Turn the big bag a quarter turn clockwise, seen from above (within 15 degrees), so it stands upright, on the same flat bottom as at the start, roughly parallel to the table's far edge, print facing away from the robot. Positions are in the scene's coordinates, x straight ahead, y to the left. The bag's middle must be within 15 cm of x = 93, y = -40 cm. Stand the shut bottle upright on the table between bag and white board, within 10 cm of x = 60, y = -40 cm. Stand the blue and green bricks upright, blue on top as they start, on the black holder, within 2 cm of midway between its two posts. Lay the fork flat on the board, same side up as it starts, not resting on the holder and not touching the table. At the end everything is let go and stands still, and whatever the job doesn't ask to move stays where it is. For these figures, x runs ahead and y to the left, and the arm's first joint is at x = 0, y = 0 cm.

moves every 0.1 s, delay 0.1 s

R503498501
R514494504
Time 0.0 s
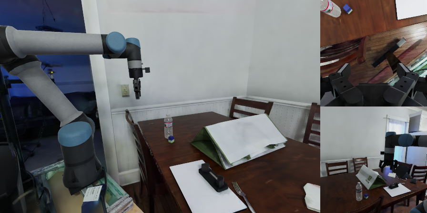C513 R470534439502600501508501400085

R530488509500498499500
R550481515501497499500
R573476521501496498500
R595473526501494497500
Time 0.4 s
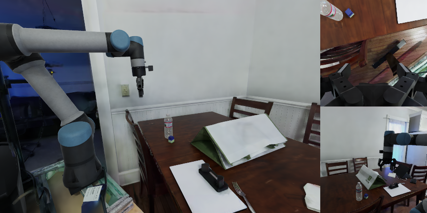C513 R474532440503600501509501400085

R616473530502493496500
R635477533502492496500
R609485526502494497500
R621492526501494497500
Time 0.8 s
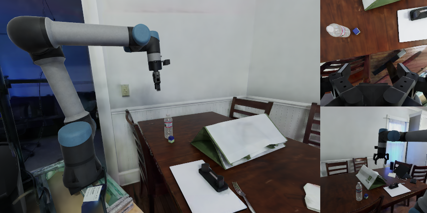C513 R501524448506600503515502401085

R633501526501493496500
R607504520501495497500
R623513520501494496500
R635524519501493496500
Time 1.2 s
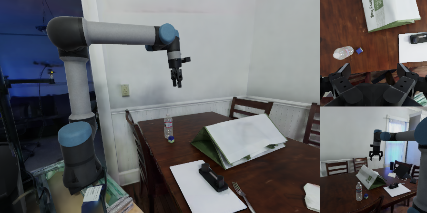C513 R527522454508600504519502402085

R609523515501494497500
R622534513501493496500
R629546511501493496500
R603540508500494497500
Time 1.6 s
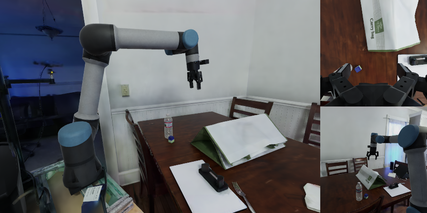C513 R559527460512599506525503403085

R610551505500494497500
R611561502500494496500
R587551501500495497500
R589559498500495497500
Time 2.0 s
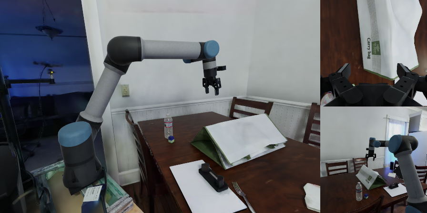C513 R586538462515599507530502405085

R586564496500494497500
R584568494500494497500
R577567493500495497500
R563560493500495497500
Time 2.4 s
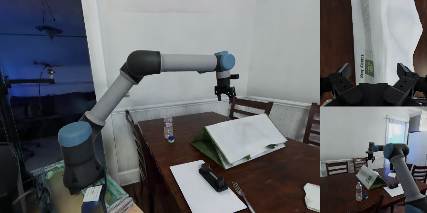C513 R607552462517598507535501406085

R546547494500497498500
R529533496
R516521497
R508513498
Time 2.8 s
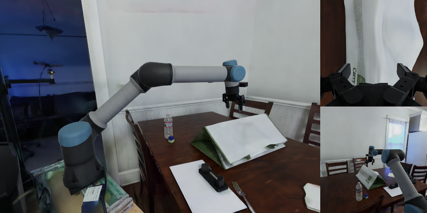C513 R620563461520598508537500407085

R504508499
R502506499
R501504499
R501504499
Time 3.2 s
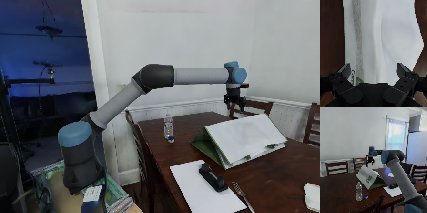C513 R621565461520598508538500407085

R500503499
hold
hold
hold
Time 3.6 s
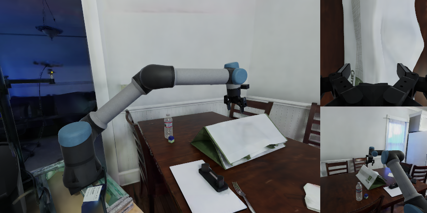C513 R621566460519598508538500407085

hold
R505514503
R514542507
R518556510
R516549509
R511535507
